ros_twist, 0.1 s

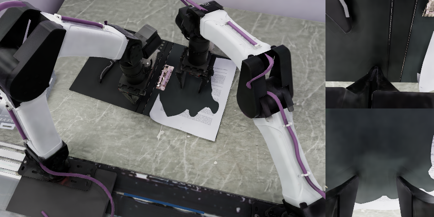R 352 6 16, -5 -3 -100, -12 -99 3, 54. L 263 167 16, 14 -2 -99, -13 -99 0, 0. Camera -111 -5 712, 46 10 -88, 22 -97 0

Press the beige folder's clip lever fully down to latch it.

right_twist: {linear: {x: 0.000, y: 0.000, z: 0.000}, angular: {x: 0.03, y: -0.02, z: -0.01}}
right_gripper: {position: 0.054}
left_twist: {linear: {x: 0.000, y: 0.000, z: 0.000}, angular: {x: 0.00, y: 0.00, z: 0.00}}
left_gripper: {position: 0.000}
